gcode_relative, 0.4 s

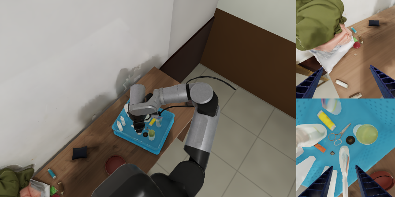R 345 -272 101, 0 0 -100, -85 52 0, 53. L 245 402 204, 73 -35 -59, -43 -90 0, 103. Camera 25 -61 1063, 37 -34 -87, -70 -71 -2

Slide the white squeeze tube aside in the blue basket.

T1 G91 G1 X-0.3 Y-0.2 Z-3.3 A0.0 B0.0 C0.0 S46.7
